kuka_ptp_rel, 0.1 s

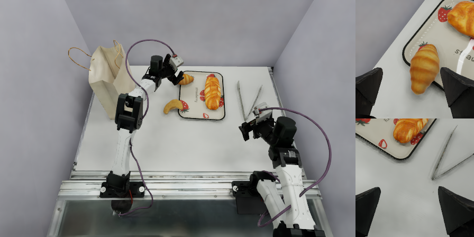R joints -4 34 34 -26 -24 -23, 249 -267 201, 85 34 -40, 44 -88 19, 87. L joints -16 140 115 6 33 26, 626 45 125, 61 -74 -29, -79 -56 -24, 87. Camera -168 64 963, 50 -1 -87, -1 -100 1

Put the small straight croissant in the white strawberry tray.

R: GRIP(87.0)
L: PTP_REL {A1 -0.02, A2 0.03, A3 -0.28, A4 0.18, A5 -0.07, A6 -0.08}
L: GRIP(87.0)
